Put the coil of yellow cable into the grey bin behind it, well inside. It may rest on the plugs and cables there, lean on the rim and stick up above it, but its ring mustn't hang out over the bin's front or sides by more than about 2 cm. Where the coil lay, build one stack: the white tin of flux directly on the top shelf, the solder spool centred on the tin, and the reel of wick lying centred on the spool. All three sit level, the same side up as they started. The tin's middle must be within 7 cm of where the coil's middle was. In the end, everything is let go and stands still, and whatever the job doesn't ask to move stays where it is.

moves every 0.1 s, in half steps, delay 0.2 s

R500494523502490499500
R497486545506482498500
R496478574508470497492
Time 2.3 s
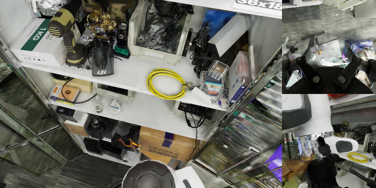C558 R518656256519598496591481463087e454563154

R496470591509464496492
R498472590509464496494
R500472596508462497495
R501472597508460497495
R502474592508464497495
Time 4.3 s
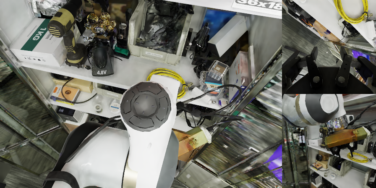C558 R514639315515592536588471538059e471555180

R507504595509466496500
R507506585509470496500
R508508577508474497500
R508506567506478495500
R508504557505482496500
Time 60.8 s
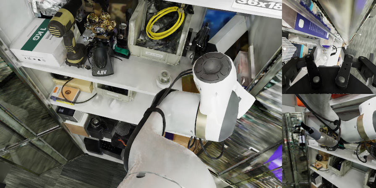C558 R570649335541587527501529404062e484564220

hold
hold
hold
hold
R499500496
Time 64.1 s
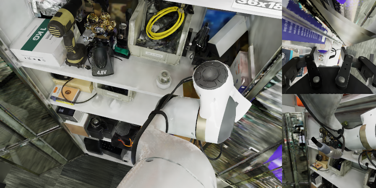C558 R573658336542587525500528404062e486567224

R513502517
R512502516
R507504512
R503502508
R498500504
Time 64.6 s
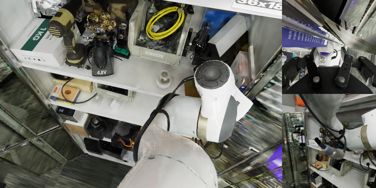C558 R575658338542587526500529404062e487568225

R497498502
R497500500
hold
hold
hold
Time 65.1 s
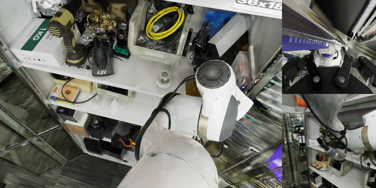C558 R575658338542587527499530405062e487568226

hold
hold
hold
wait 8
R499500498497500500460
R499500498497500500460
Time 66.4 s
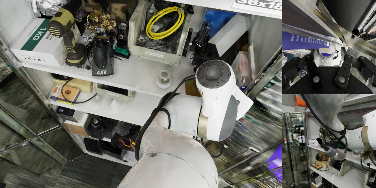C558 R575658339542587527500530404062e487568226

R499500496497500500460
R501504492497500500460
R504502495499500498460
R504502495500500500460
R504502495500500500460
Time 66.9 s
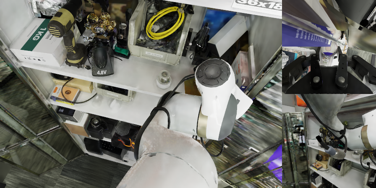C558 R574658339542587527500529404041e487568226

R504502495
R502502496
R502502496
R502502496
R502502496
R500502497
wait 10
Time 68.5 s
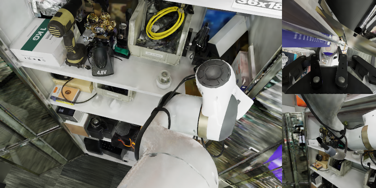C558 R575658339542587527501529404041e487568226

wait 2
R490480493
R482458489
R458420492498498501490
R440380498497492500490
R411368518499478498490
R390372537500464500490
R388398545500458500490
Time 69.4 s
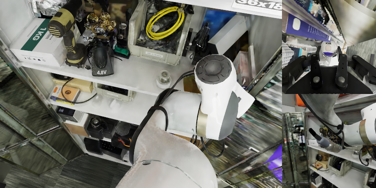C558 R571650338541587527503529404041e485566222

R396424545498458501490
R414444538498462501490
R418454540497464500490
R417458543499462498490
R417460543499464498490
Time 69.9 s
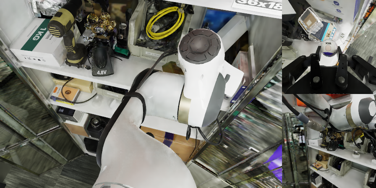C558 R553636345533587537526529408041e480562216

R414464546500464500490
R412468547500464500490
R415472547500466500490
R414482548502466499490
R416490549502466499490
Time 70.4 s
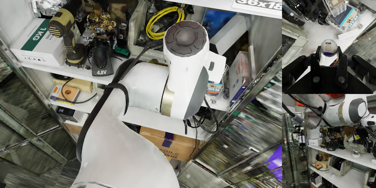C558 R538634352523587543547529416041e478561215

R424496548502468499490
R449496539502478499490
R470508533503488498490
R485516529503492498490
R487520530504494499490
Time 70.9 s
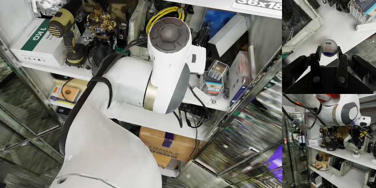C558 R524635357514588545561528426041e477561216

R489516528504496499490
R489510528
R491504527
R489498526
R491496524
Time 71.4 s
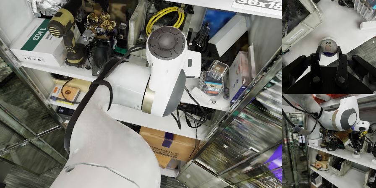C558 R523641358513588545563527428041e477562218

R491496524
R491498524
R491500524
R490502523
R490504523
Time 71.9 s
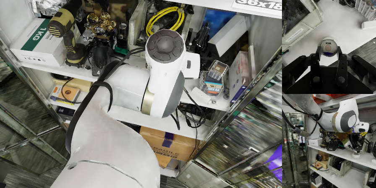C558 R523642359514588546564528428041e477563219

R490504523
R490504523
R490504523
R490504523
R490504520
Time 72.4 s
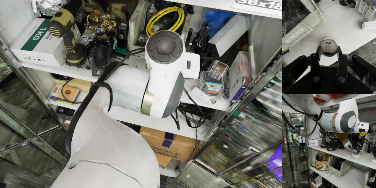C558 R522642359514587547564528428041e477563219

R494504515
R495504514
R497504512
R497504512
R497498510
R498492504
R496488508
R497486512
R493486518
R493486523
R493488523
R496490521
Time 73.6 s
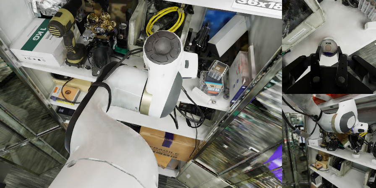C558 R521642361514587548564529429041e477563220

R499492518
R501496514
R501496514
R501498514
R501498514
R501498514
R501498514
R501498514
R501498512
R500498507
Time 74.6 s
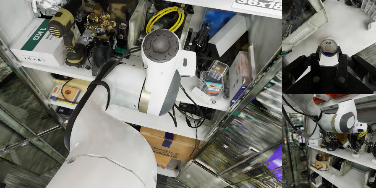C558 R520642362513587548565529430041e477563221

hold
hold
R502498496
R502498496
R502498496
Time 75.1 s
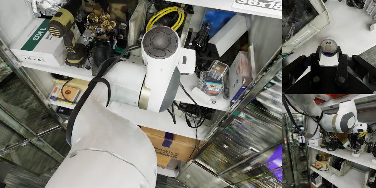C558 R520642364513587548564529429041e478564222

R502498496
R502498496
R502492496
R502486496
R502476496
R502468496
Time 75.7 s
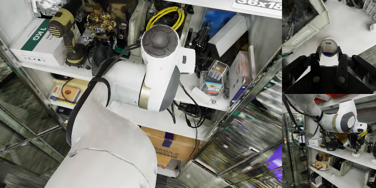C558 R520642364513587547564529429041e478564222

R503462500
R501458502
R501464504
R501470504
R499480506
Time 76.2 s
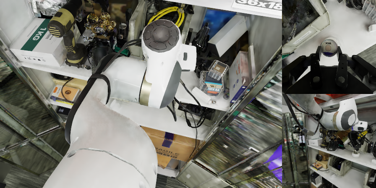C558 R520640364513588546564528428041e478564222

R498486507
R499490508
R499492508
R499490508
R499488508
R499486508
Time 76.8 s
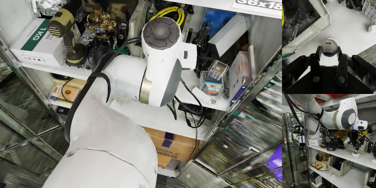C558 R521640364513588546564528428041e478564222

R499484508
R499484508
R499486508
R499490506
R500494503
hold
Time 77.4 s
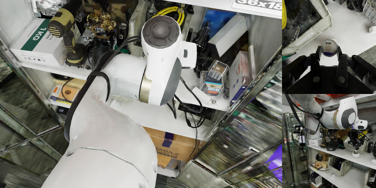C558 R520639365513588546564528428041e478564223

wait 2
R500504500
R500508500
R500512500
R500516500
R498518501
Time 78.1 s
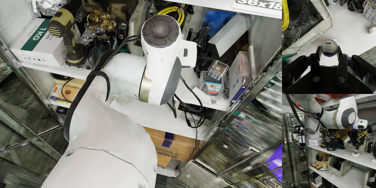C558 R520638366514587547564529429041e478564223

R498520501
R497518500
R497518500
R498516497
R498516497
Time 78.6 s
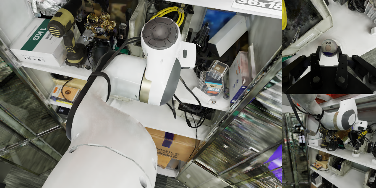C558 R520640366514587547564529429041e478565224

R498516497
R498518497
R498518494
R498518494
R498518494
R498518494
R498518494
R497518492
R497518492
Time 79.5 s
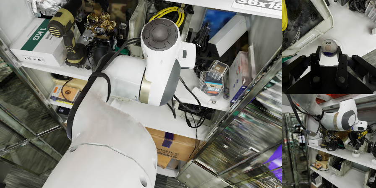C558 R521640367514587548564529429041e478565224

R497518492
R498506491
R498494491
R500494490
R502492486
R502494486
R503496485
R503500485
R503504485
R503506485
R502510486
R502510486
R502510486
R502510486
R502510486
R502510486
R502510486
R502510486
R502510486
R501492492
R499476496
R502472496
R505468494
R511474492
R519480488
R519490488
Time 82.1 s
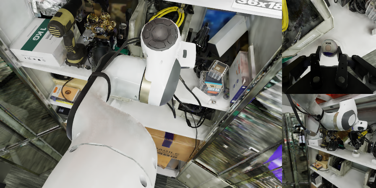C558 R521639367514586548564529429041e478565224

R517496487
R512498489
R508504491
R505506494
R506504495
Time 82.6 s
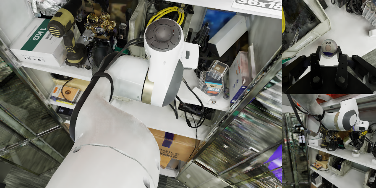C558 R523640366514587548563529428041e478565224

R506502495
R508500497
R508496497
R508494497
R508494497
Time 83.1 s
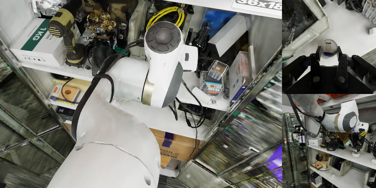C558 R523642366514587547563529428041e479565224

R506494498
R508494497
R506494498
R503494498
R502494499
R497494500
R497494500
R497494500
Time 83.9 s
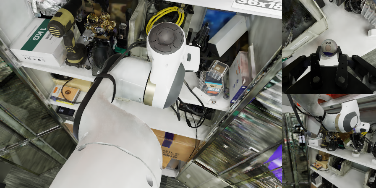C558 R524642366514587547564529428041e479565224

R497494500
R497494500
R497496500
R497496500
hold
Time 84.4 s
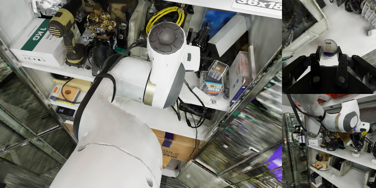C558 R524642366514587547564529429041e479565224

hold
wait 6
R494502499
R490502500
R486502501
R484502502
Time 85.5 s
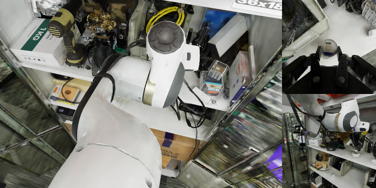C558 R523641366514587548564529429041e479565224

R487504500
R490504500
R494506499
R496506498
R498506497
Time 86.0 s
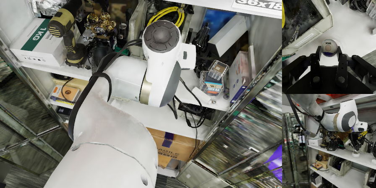C558 R520641367513587548565529430041e478565224

R499506498
R500504497
R500504497
R500504497
hold
hold
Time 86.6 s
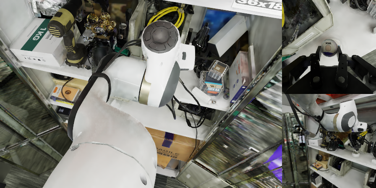C558 R520642367513587548564529429041e478565224

hold
hold
hold
R501498502500500500535
R501498502500500500535
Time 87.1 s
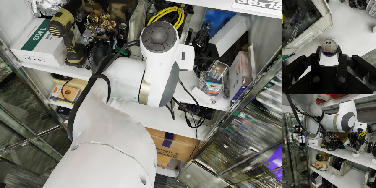C558 R520642366513587547564529429041e478565224

R500498500500500500535
R501498502500500500528
R500498500500500500519
R500498500500500500510
R500498500
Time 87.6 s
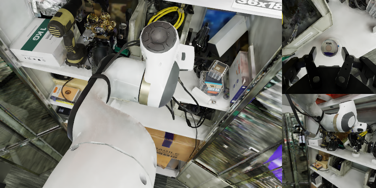C558 R520642366514587547564529429070e478565224

R500500500
R500500500
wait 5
R498478491
R495458481
R490434464
R485418451
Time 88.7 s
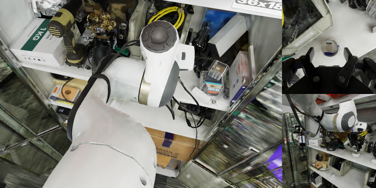C558 R520641366514587547564529429076e478565223

R477430430
R469450413
R465476411
R462500404
R459514400
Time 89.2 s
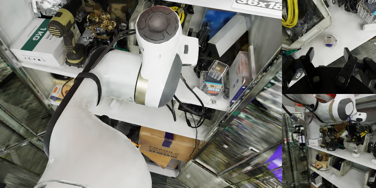C558 R518628358514587548564529429076e475560214

R460522402
R462528404
R463534405
R464538410
R465542411
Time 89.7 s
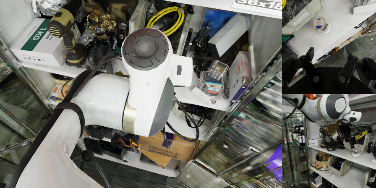C558 R512630342513588545563528428076e471556199

R467544414506500498500
R469540420506500498500
R477528440506500498500
R480522450506500498500
R485516461506500498500
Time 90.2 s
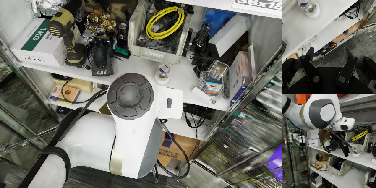C558 R507639327513588545563527428076e468555187

R489514466506500498500
R491512472506500498500
R492508476506500498500
R494504482
R496502485
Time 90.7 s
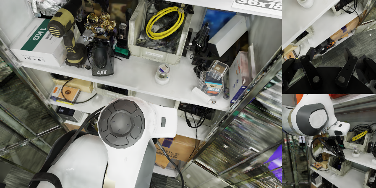C558 R504643319513588545563528428076e466555180

R497502487
R497502487
R497502490
R499498496
R502494499
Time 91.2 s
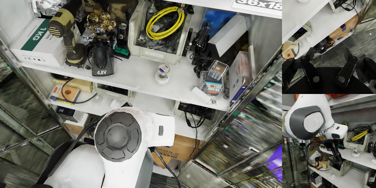C558 R502646315513588545564528428076e465555177

R502492503
R504492505
R504492505
R504492505
R504494505
